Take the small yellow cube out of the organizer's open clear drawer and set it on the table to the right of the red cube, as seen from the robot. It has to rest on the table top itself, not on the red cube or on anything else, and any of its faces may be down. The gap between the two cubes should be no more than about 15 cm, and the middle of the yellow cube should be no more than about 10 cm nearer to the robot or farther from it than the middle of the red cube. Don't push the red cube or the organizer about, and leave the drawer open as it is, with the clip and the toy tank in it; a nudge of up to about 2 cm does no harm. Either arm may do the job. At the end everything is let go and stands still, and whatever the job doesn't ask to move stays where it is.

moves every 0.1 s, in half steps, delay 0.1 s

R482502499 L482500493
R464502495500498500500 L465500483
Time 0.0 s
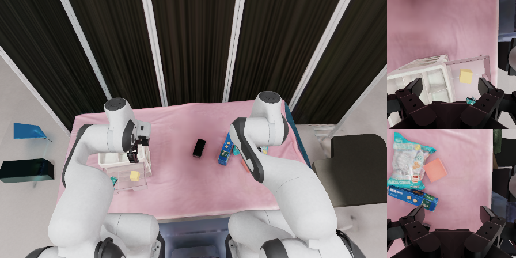C556 R560731379500600500500500400085e561649260 L435733375501600501500501400085e435649256

R424504492498488498495 L440500471
R387508487498478498495 L417500458
R347510481494460498493 L402500447
R323514477492448497500 L398502438
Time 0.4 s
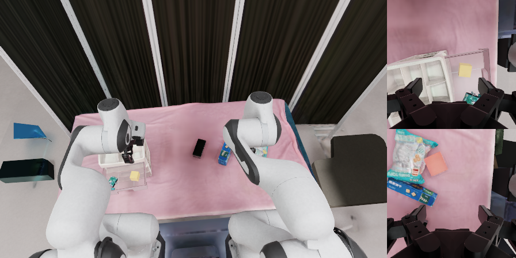C556 R549732378503600500511500401080e562648261 L427733373502600500501500400085e436650255

R311516474488438495495 L400504436
R309518478486432495500 L405504435
R309518482484426495495 L406506437
R309518486482426495500 L408506437
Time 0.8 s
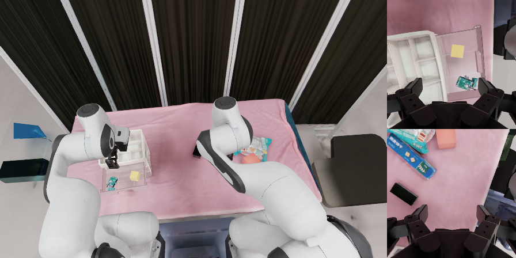C556 R522733373507600500542497409075e563646266 L412733367502600501501501400085e437653250

R308520488482426495495 L410506437
R306520489480426495500 L410506439
R304522489480426495494 L410506439
R304522489480426495500 L410506439
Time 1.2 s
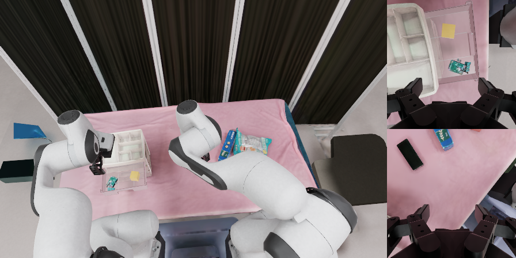C556 R495734370512599499572491431070e559642279 L399733360501600501501501400085e439654247

R306522489482426493495 L412506439
R310520492485424489500 L412504441
R314524494487424487495 L410500443
R314526494487424487500 L408498445
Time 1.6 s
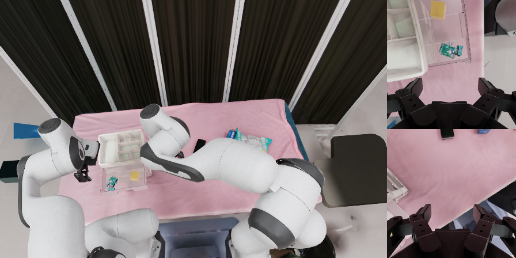C556 R467736366515599498591486462066e549642296 L386734353501600501501501400085e440655246

R316540494487438489494 L406498447
R318552496489454489500 L406500447
R334572498491472491500 L404502449
R350586501492486493500 L402504449
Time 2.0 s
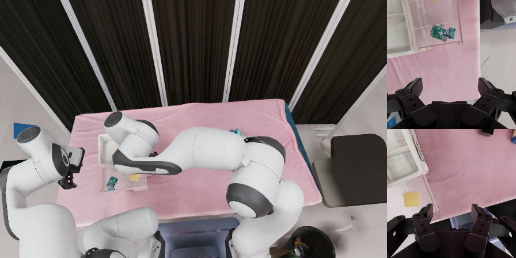C556 R441741364518598499598482489060e535647314 L373733346501600504501504400085e440656246

R383588503496496494500 L413506457494502500500
R413582504498500494500 L424508464492502499500
R443562506 L447508478492502501500
R461544507 L465508487492502501500
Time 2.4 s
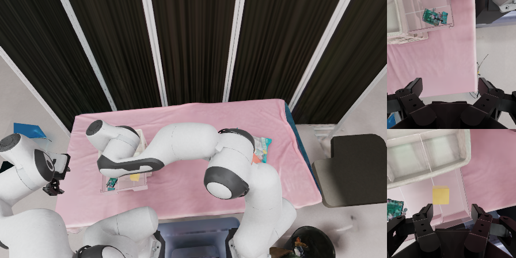C556 R426754363520598497598480493060e523655325 L363732341502600504501504400085e440655247

R477522508 L477508492492502501500
R487510509 L482508493494502502500
R491504509 L484508493494502502500
R495502508 L484508493494502502500
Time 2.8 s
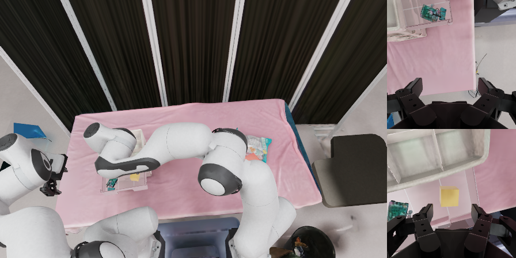C556 R424756363520598496598480493060e520658328 L362732341502600503501503400085e439654249

R495504508 L486508493
R498506506 L490506495
R498506504 L494504498
R498506502
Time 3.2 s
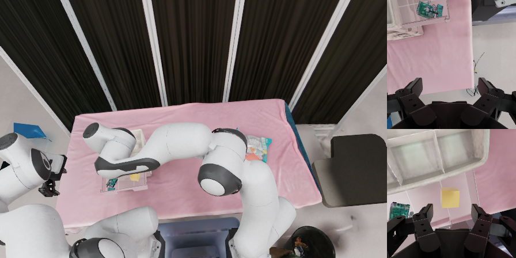C556 R424756363520598498598480492060e520658328 L361733340501600500500500400085e438653250

R498504502
hold
hold
hold
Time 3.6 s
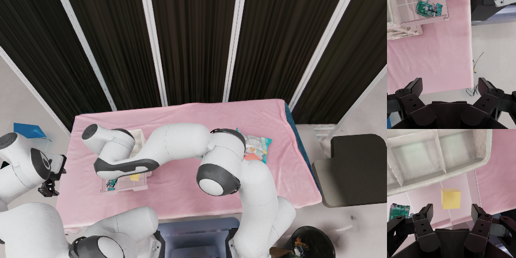C556 R423757364521598498597479491060e519659328 L360734340501600500500500400085e438652251

hold
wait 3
R504512498
R506524500500504500500
R508532501
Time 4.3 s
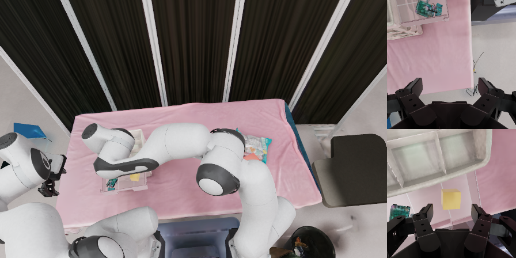C556 R423757364521598498597479491060e518659328 L360734340501600500500500400085e438652251

R508536501
R504538500
R502536500
R500534500
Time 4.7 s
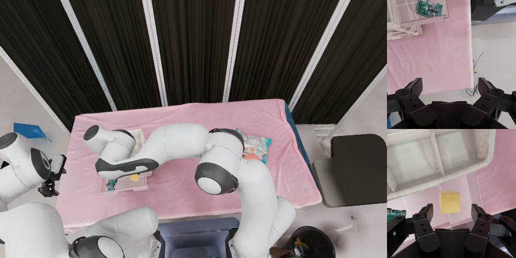C556 R424762364523597497597477490060e518660329 L360734340501600500500500400085e438652251

R500532500
R500530500
R500530500
R498530500
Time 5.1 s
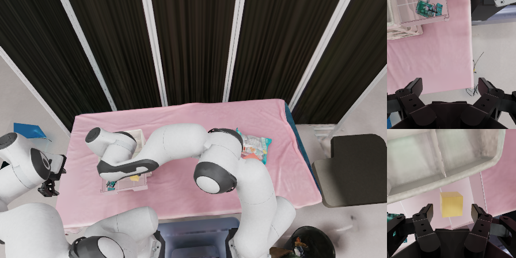C556 R425765364523597497597477490060e517661330 L360733340501600500500500400085e438652250

R498532500
R498526500
R500518500
R500512502
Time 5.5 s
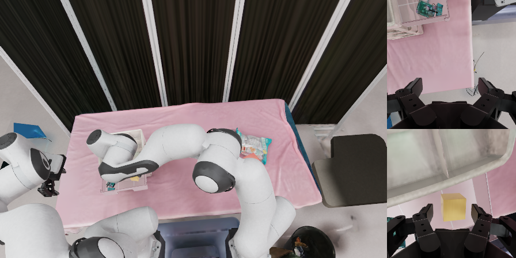C556 R424768364523597497597477490060e516662331 L360733340501600501500501400085e438653250

R500506502
R500506502
R500506500
R502504500
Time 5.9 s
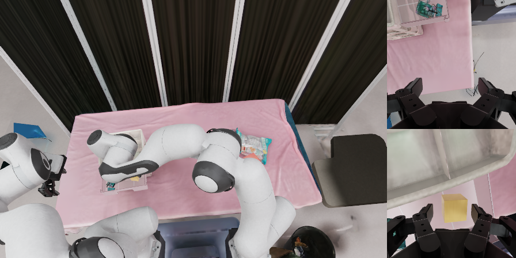C556 R424769364522597497597478490060e516662331 L361733340501600500500500400085e438653250

R504502500
R504498500
R504496500
R504494500
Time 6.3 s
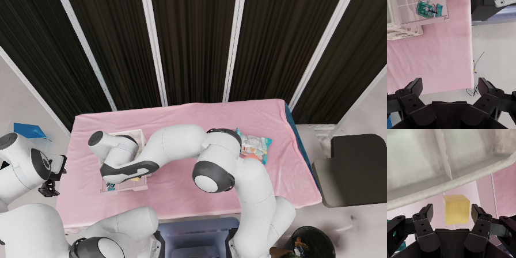C556 R424770364521598497597479490060e516662331 L361733340501600500500500400085e438653250

R504492500
R504494500
R502496500
hold
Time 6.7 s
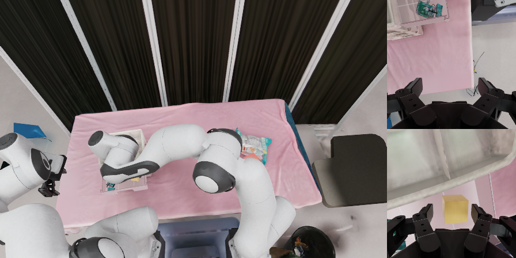C556 R424769364521598498597479490060e517662331 L361733340501600500500500400085e438653250

hold
R500502498498500500460
R500502500498500500460
R500502500498500500460
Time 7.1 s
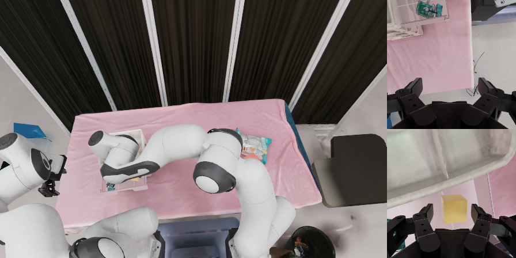C556 R425769364521598498597479490044e517661330 L361733340501600500500500400085e438653250

R498500500498500500460
R498500498498500500472
R498500498498500500472
R498500498498500500472
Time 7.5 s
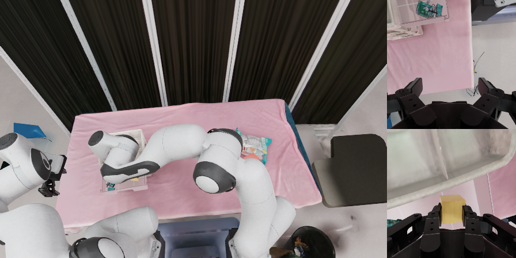C556 R425769364521598498597479490028e517661330 L361733340501600500500500400085e438653250

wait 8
R498480498
R498460498
R498424498
R498392498
R502388496
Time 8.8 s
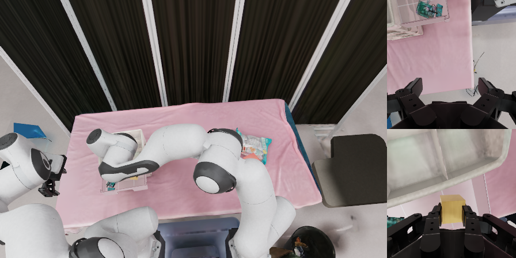C556 R424763364522598498597478489027e518660329 L361733340501600500500500400085e438653250

R504400496
R506436494
R506468494
R506492494
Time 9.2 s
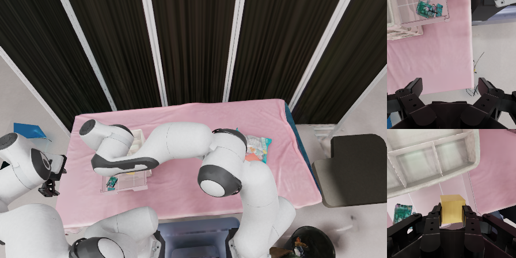C556 R424750365521598499597479489027e520658327 L361733340501600500500500400085e438653250

R506500494
R504502494
R504502494
R504502496
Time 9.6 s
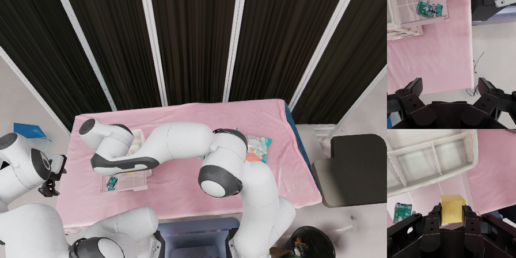C556 R424750364521598498597479489027e520657327 L361733340501600500500500400085e438653250

R504500496
hold
hold
hold
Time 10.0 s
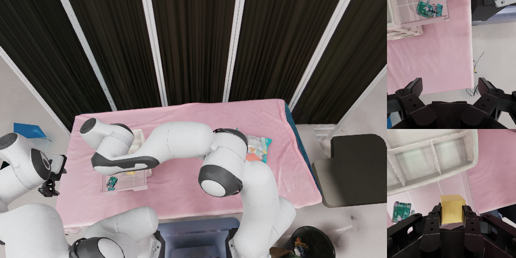C556 R424751364521598497597479490027e520657327 L361733340501600500500500400085e438653250

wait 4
R518492503
R536484505
R572476509
R601468512
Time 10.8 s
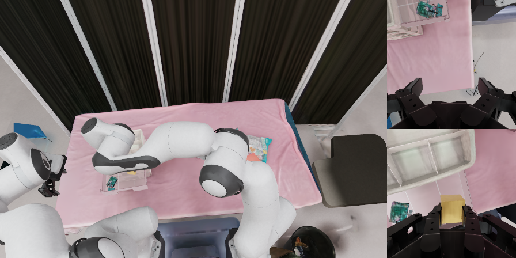C556 R427750364522598496597478490027e523655325 L361733340501600500500500400085e438653250

R639472516
R663478516506500504490
R681490518508500507490
R691502516507500509490
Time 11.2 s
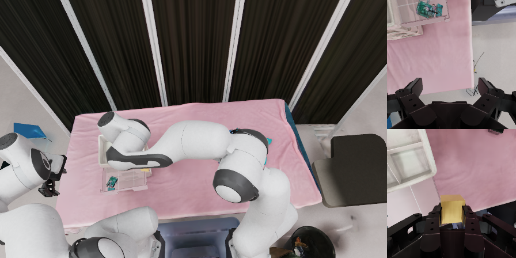C556 R447746367522597494597478490027e534648316 L361733340501600500500500400085e438653250

R693512516507500509490
R691518516507500509490
R685526516507500509490
R679528513507498511490
